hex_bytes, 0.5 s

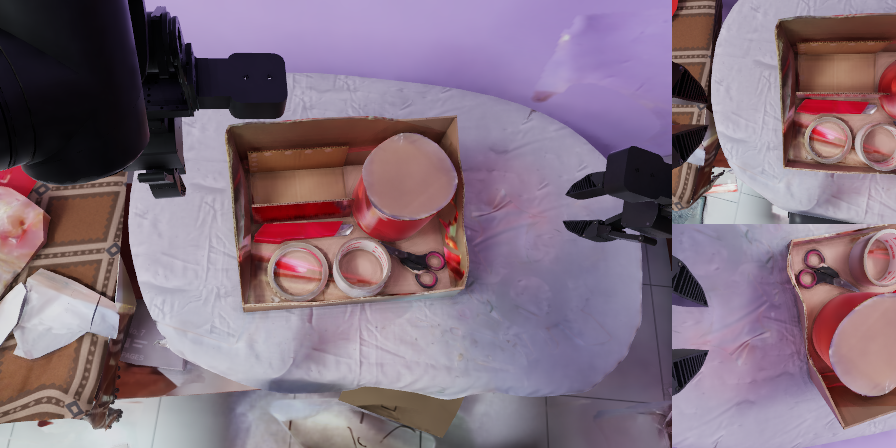R 396 682 281, -31 92 25, 16 -21 96, 35. L -126 581 260, 0 100 0, 12 0 -99, 17. Camera 850, 9 94 34, 100 -10 0

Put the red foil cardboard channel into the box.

done
